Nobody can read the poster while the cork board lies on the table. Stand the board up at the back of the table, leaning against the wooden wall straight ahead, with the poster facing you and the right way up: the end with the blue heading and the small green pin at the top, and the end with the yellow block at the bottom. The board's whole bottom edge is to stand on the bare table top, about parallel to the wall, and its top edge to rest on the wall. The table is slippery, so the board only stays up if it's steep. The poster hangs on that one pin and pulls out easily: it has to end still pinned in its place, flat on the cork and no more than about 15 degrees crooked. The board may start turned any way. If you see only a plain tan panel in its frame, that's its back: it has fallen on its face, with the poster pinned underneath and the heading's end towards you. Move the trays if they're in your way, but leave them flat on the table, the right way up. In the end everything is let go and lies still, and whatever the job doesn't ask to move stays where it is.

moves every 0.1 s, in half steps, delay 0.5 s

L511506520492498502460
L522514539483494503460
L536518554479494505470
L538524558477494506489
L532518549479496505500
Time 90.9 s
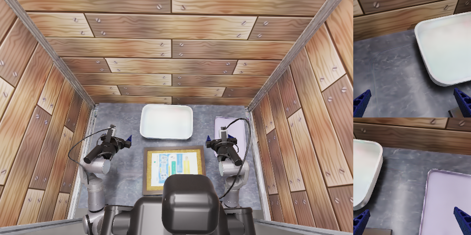C565 R564763347492558581599497512104e570760242 L428765349523556579596499472104e415753238

L529522549479494505500
L530530552477490506500
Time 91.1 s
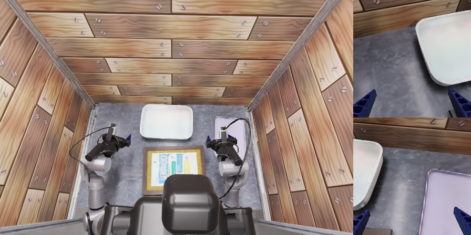C565 R564763347492558581599497512104e570760242 L428766351521560577597499474081e415752242

L532528546481492504500
L530534542481492504500
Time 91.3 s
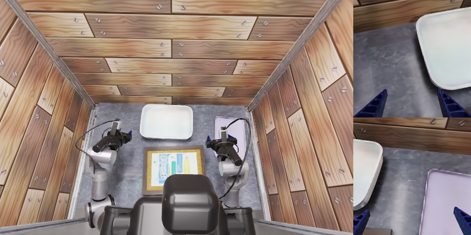C565 R564763347492558581599497512104e570760242 L432768357518566573597498477062e415751251

L527542542478490504500
L528540541481492504500
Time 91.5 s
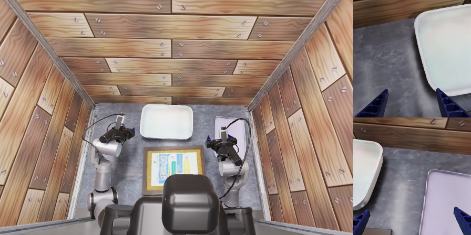C565 R564763347492558581599497512104e570760242 L435770362515572568598499480061e417749260

L516524523489496502500
L510524517492496502500
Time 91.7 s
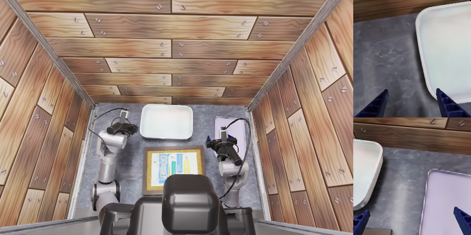C565 R564763347492558581599497512104e570760242 L437773367511577562599499483061e420746269

L509528516494494501500
L511528515494496501500
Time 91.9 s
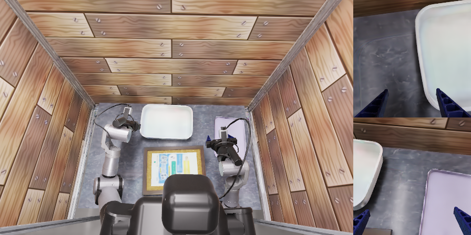C565 R564763347492558581599497512104e570760242 L440777371508582557599499487061e424744275

L509522511494498501500
L508516510496498499500
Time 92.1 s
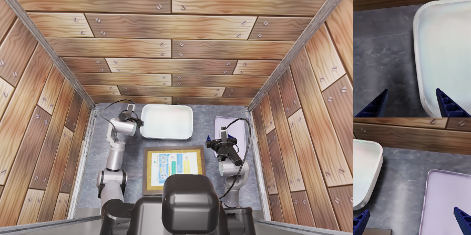C565 R564763347492558581599497512104e570760242 L442781375506585552599500489061e427741281

L506514509497498501500
L503512507497498501500
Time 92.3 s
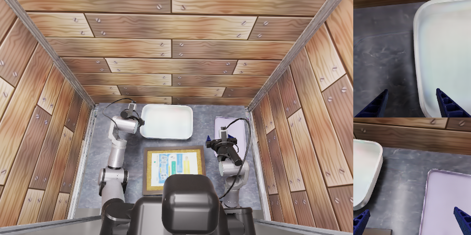C565 R564763347492558581599497512104e570760242 L443783376505586550600500491061e429740283

L505510506
L505510506497498501500
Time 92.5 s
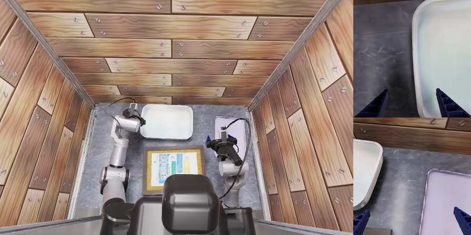C565 R564763347492558581599497512104e570760242 L444786378504587549600500492061e431739284

L505510506
L505508506497498501500
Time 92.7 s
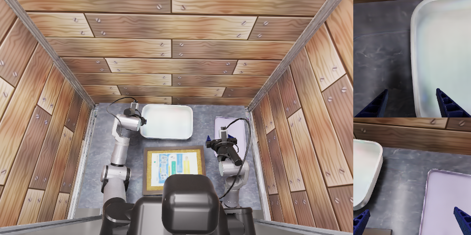C565 R564763347492558581599497512104e570760242 L445787379503588548600500493061e432738286

L501504503
L502500501
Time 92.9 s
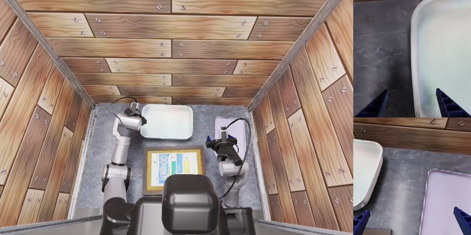C565 R564763347492558581599497512104e570760242 L445788379503588547600500494061e433737286

hold
hold
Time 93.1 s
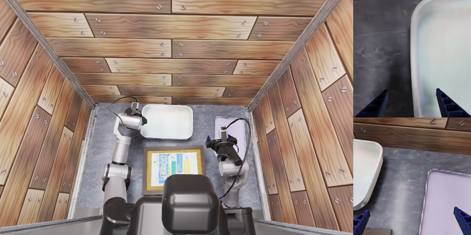C565 R564763347492558581599497512104e570760242 L445789380503589546600500495061e434737287

L503524499
L504544501
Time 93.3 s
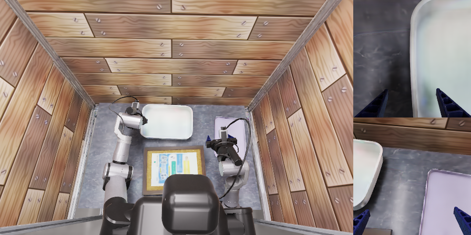C565 R564763347492558581599497512104e570760242 L445790380502589545600500495061e434736288

L503548495
L501538496
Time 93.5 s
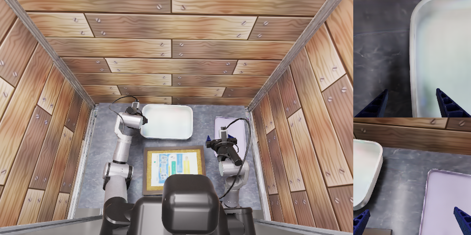C565 R564763347492558581599497512104e570760242 L446790380502589545600500495061e435736288

L499532497
L498530496
L498524496
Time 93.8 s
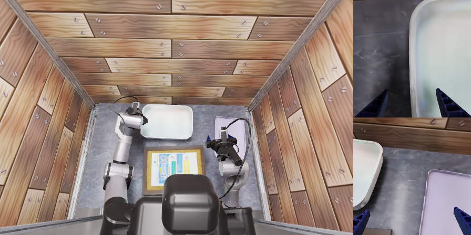C565 R564763347492558581599497512104e570760242 L446792381502589546600500495061e435736288

L499520497
L499516497
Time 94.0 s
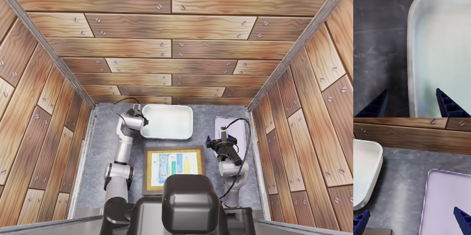C565 R564763347492558581599497512104e570760242 L446797381502589546600500495061e436737287

L499514497
L501514498
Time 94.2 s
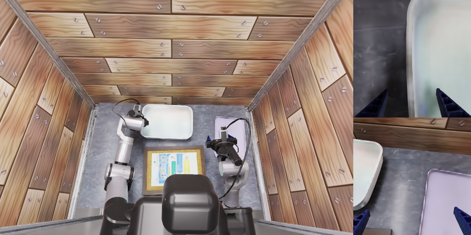C565 R564763347492558581599497512104e570760242 L446800381502589546600500495061e436738287

L499516497
L499514497
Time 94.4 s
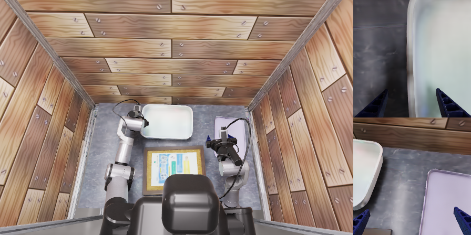C565 R564763347492558581599497512104e570760242 L446801381502589545600500495061e436738287

L499508497500500500460
L499506497500500500460
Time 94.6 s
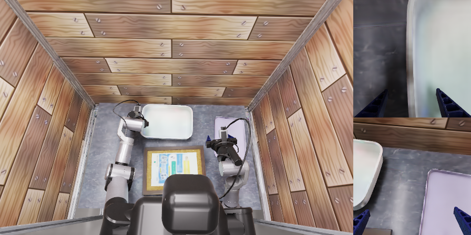C565 R564763347492558581599497512104e570760242 L446803381502589545600500495061e437738287

L500502500500500500460
L500500500500500500473
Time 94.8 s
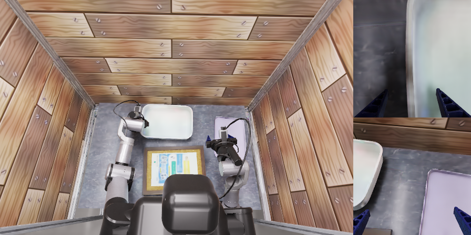C565 R564763347492558581599497512104e570760242 L446804381502589545600500495061e437738287

L500502500500500500486
L500502500500500500491
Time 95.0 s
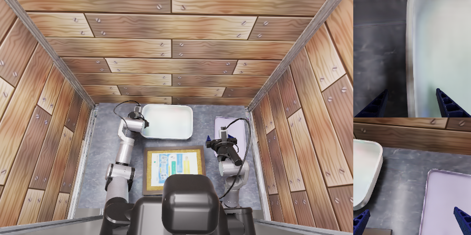C565 R564763347492558581599497512104e570760242 L446805381502589545600500496054e437738287

L500500500500500500491
L500500500500500500491
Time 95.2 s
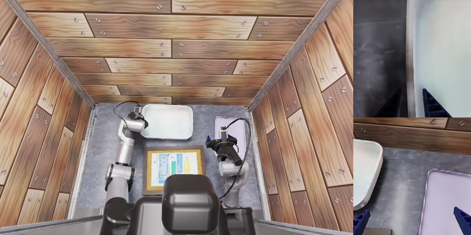C565 R564763347492558581599497512104e570760242 L446805380502589545600500496014e437739286

hold
hold
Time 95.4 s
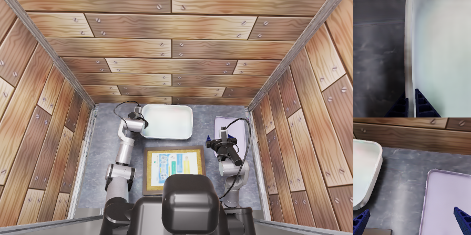C565 R564763347492558581599497512104e570760242 L446805381502589545600500496010e437739286

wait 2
L473500494
L447498488
L425498483499494502491
L427496479499492502491
L428496478500492500491
L430498472500488500491
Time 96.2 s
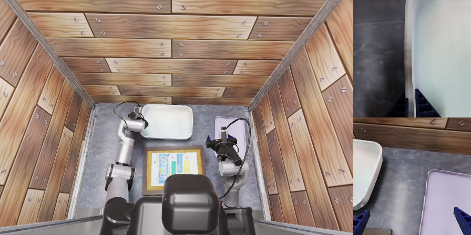C565 R564763347492558581599497512104e570760242 L446805380503589546600499495010e436739286

L432500465500484500491
L433498464500484500491
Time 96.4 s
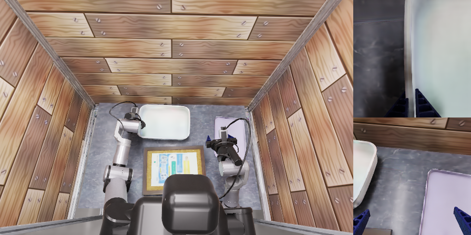C565 R564763347492558581599497512104e570760242 L440805379502589545600500496010e433739285

L433498459502480501491
L439498454502476501491
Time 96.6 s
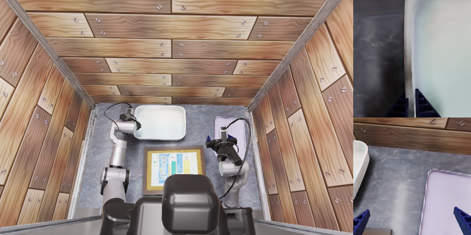C565 R564763347492558581599497512104e570760242 L431805377501589545600500499010e429740282

L445498453499476502491
L447498450499472502491
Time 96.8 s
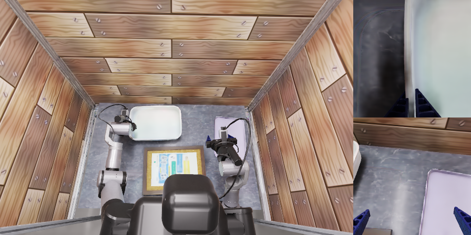C565 R564763347492558581599497512104e570760242 L426805374499589545600499503010e426741280

L451498445500466500491
L466498457500476500491
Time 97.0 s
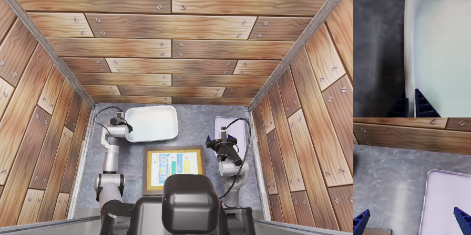C565 R564763347492558581599497512104e570760242 L417805369495589545599499512010e423744275

L469498457502474501491
L465498445502464501491
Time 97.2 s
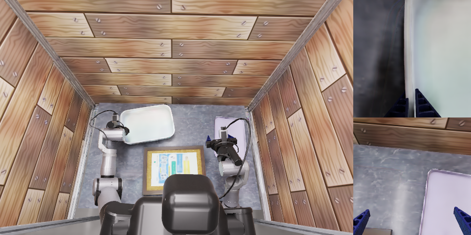C565 R564763347492558581599497512104e570760242 L414805365492589545598499519010e422745272

L467498439500460500491
L473498443500460500491
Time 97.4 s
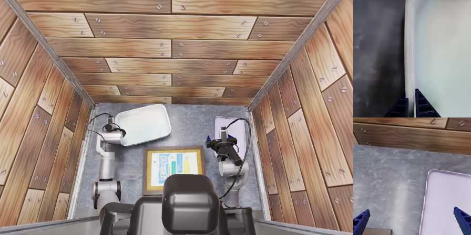C565 R564763347492558581599497512104e570760242 L408805360487589543595500530010e420747268

L481498446500462500491
L487498448499462502491
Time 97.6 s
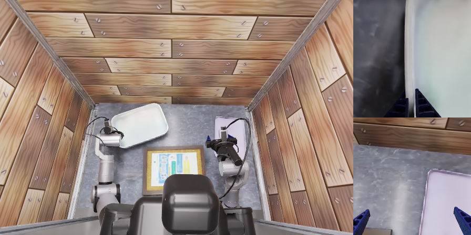C565 R564763347492558581599497512104e570760242 L405805356483589542592500539010e420749264

L493498454500460500491
L498500457500460500491
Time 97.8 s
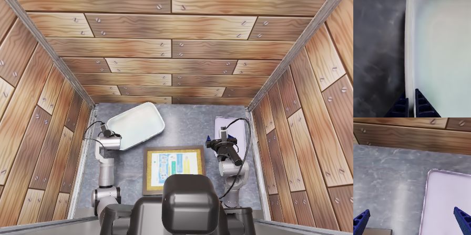C565 R564763347492558581599497512104e570760242 L401805350477589539586500551010e421751261

L503500461500460500491
L508500467500462500491
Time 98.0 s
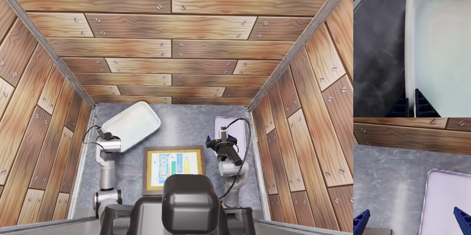C565 R564763347492558581599497512104e570760242 L399805344471589535577500564010e422752258

L515498474500462500491e514502512
L518496481500464500491e511498515
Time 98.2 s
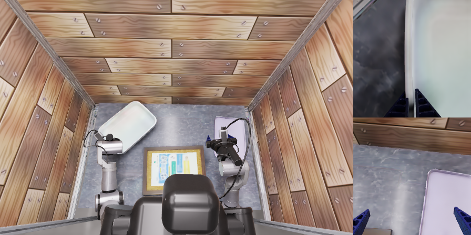C565 R564763347492558581599497512104e570760242 L398804339466589531567500574010e424754256

L511498488498478499491
L510500492498482499491
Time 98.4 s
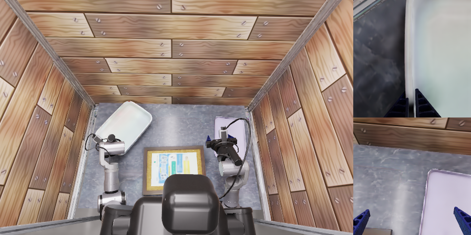C565 R564763347492558581599497512104e570760242 L398805335462589525555500583010e427755256

L513502492500480500492
L514502493500482500492
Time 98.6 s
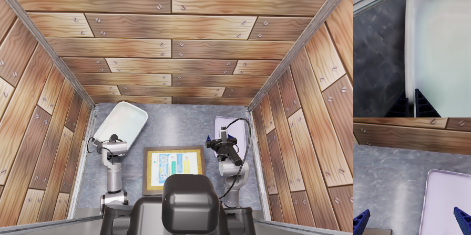C565 R564763347492558581599497512104e570760242 L399805330458589518539499592010e430756257

L513502495498484499492
L508502496498488499492
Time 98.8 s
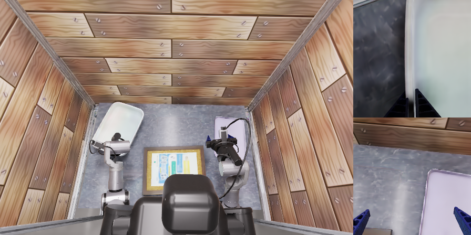C565 R564763347492558581599497512104e570760242 L400804329457589514531500595010e431756258

L508502496498488499491e494494508
L509502494499486502492e493494510
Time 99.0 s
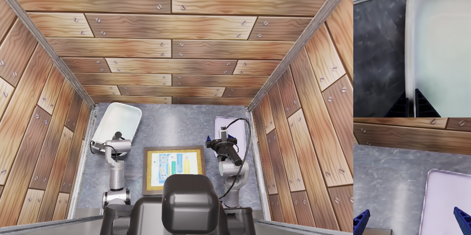C565 R564763347492558581599497512104e570760242 L401805329456589512525499597010e432756259

L509502497499488502491
L506500499
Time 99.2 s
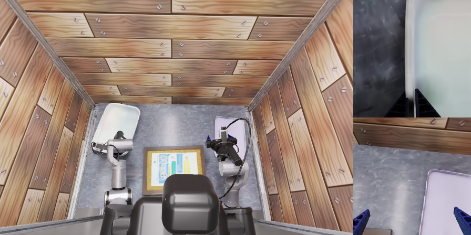C565 R564763347492558581599497512104e570760242 L403805328455589509518499598010e434756261

hold
hold
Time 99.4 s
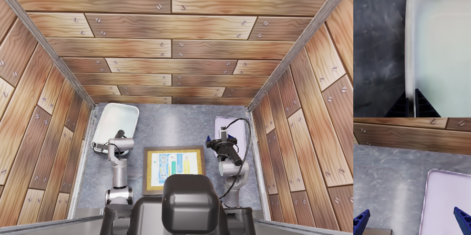C565 R564763347492558581599497512104e570760242 L403805328455589507515499599010e435756261

hold
hold
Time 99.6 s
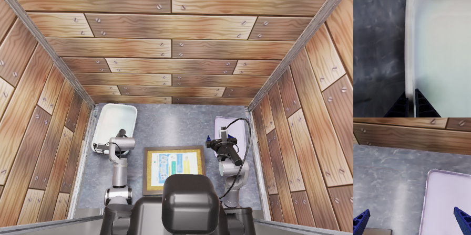C565 R564763347492558581599497512104e570760242 L404805328455589505510499600010e434755262

hold
L499502497498500499531
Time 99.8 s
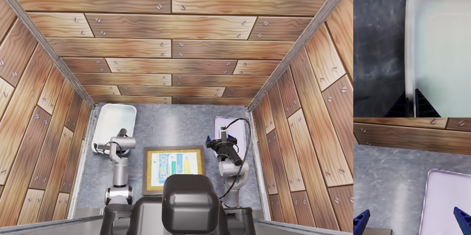C565 R564763347492558581599497512104e570760242 L405805328454589504508499600010e434755263

L499502497498500499531
L499498502500500500524
L501498503502502501506
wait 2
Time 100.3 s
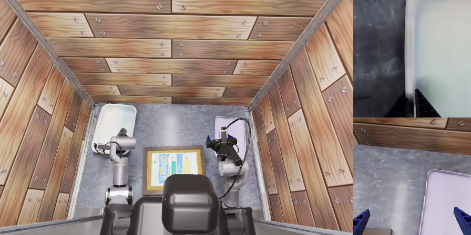C565 R564763347492558581599497512104e570760242 L405805328455589504508500600013e434755263

hold
L486474503497508486500
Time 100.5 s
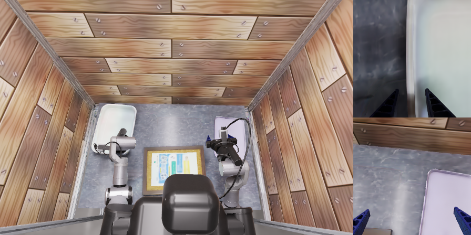C565 R564763347492558581599497512104e570760242 L405805327455589503508501600037e434755263

L473448504498518472500
L467438509499516463500e582458590
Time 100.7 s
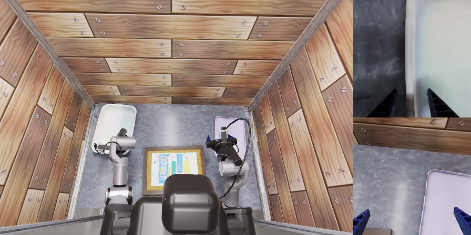C565 R564763347492558581599497512104e570760242 L405805327455589504508500600040e434755263

L464440510497516462500
L485468511500506476500
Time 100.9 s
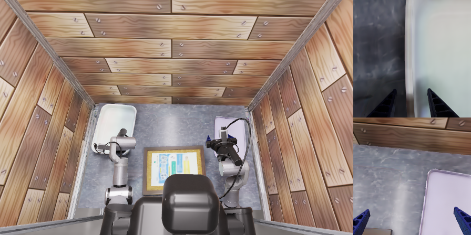C565 R564763347492558581599497512104e570760242 L405805327455589504508500600040e436755263

L506494509502498489500
L504504501
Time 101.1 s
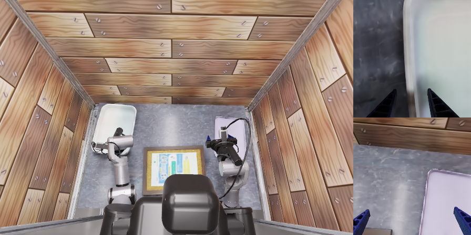C565 R564763347492558581599497512104e570760242 L403802328459591504515502599040e440754266

hold
L501496506502502501500e497500501
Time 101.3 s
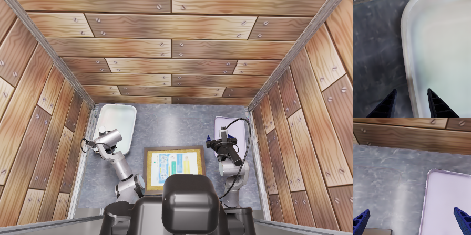C565 R564763347492558581599497512104e570760242 L398795328471595505522502597040e448750275

L498486518505504503500e493502500
L493472532510508507500e483502496
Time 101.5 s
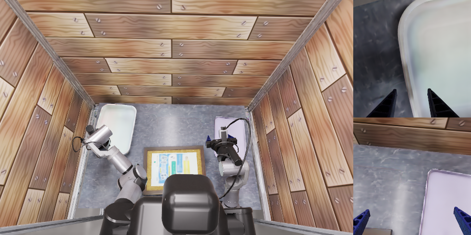C565 R564763347492558581599497512104e570760242 L397793329478597506524500597040e450745281

L493458546516514508500e476506493
L501448556519520511500e471508490
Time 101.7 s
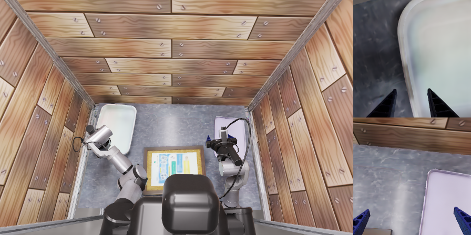C565 R564763347492558581599497512104e570760242 L397793329478597505523500597040e450745281

L512444561520526514500e466508486
L530446562518534512500e457510481
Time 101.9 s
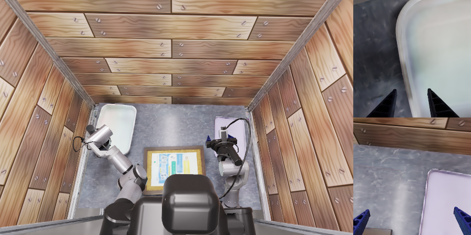C565 R564763347492558581599497512104e570760242 L397792330478597507524499597040e450745281

L550452554515540513500e449512475
L572464544511546512500e437512469
